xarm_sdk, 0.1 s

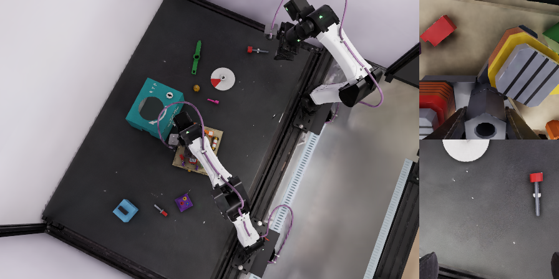R 219 -373 240, 36 10 -93, 27 -96 0, 76. L 347 65 64, 1 -2 -100, 28 -96 2, 24. Camera 192 275 1369, 9 -20 -98, -90 -43 0
right.set_servo_cartesian([218.8, -373.2, 239.9, -180.0, -21.8, 15.5])
right.set_gripper_position(745)
left.set_servo_cartesian([347.2, 64.6, 64.4, 179.1, 0.0, 16.4])
left.set_gripper_position(235)

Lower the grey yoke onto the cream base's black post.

right.set_servo_cartesian([219.0, -372.9, 240.1, -180.0, -21.8, 15.6])
right.set_gripper_position(738)
left.set_servo_cartesian([347.5, 64.1, 53.8, 179.8, 0.3, 16.5])
left.set_gripper_position(0)
